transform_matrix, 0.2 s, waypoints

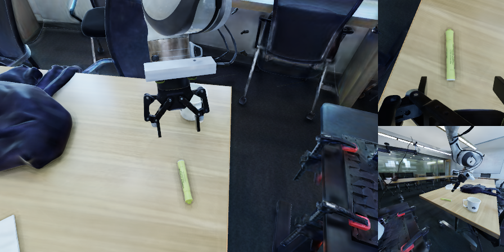R 573 50 119, -25 44 -86, 87 49 -1, 89. Camera 440 391 564, 20 -63 -75, -95 -31 1
matrix: -0.418 0.873 -0.250 0.573 0.756 0.488 0.437 0.050 0.503 -0.007 -0.864 0.119; gripper: 0.089

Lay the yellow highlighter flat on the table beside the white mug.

matrix: -0.427 0.871 -0.245 0.574 0.759 0.492 0.426 0.050 0.491 -0.004 -0.871 0.118
